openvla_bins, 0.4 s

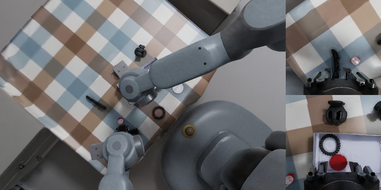R -18 -9 934, 1 6 100, 79 -61 3, 53. L -62 149 905, -1 2 100, -24 -97 1, 29. Camera 952, 0 -6 -100

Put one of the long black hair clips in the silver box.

145 108 96 126 128 140 135 129 128 145 128 128 128 72
